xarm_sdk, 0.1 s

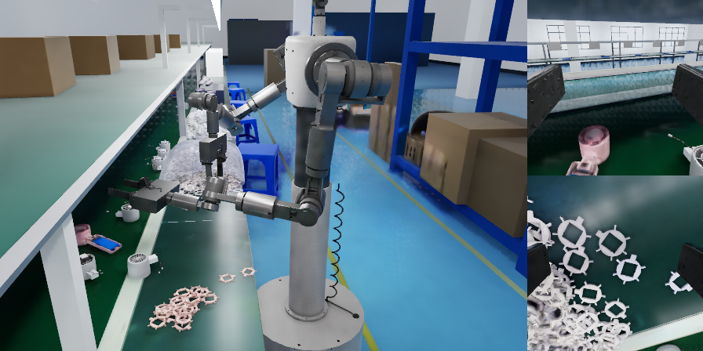R 381 -124 101, 1 0 -100, 44 90 1, 94. L 691 163 188, 93 -36 12, -36 -93 -3, 80. Base. Camera 382 1403 663, -13 -93 -34, -99 13 0
right.set_servo_cartesian([380.7, -123.7, 101.0, 179.7, 0.4, 153.9])
right.set_gripper_position(849)
left.set_servo_cartesian([690.9, 162.6, 187.6, -16.4, -83.0, 175.2])
left.set_gripper_position(721)
base.move(0.0, 0.0, 0.0)

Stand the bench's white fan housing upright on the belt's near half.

right.set_servo_cartesian([380.8, -123.7, 101.0, 179.7, 0.5, 153.9])
left.set_servo_cartesian([674.8, 222.1, 176.9, 8.1, -82.4, 162.1])
left.set_gripper_position(719)
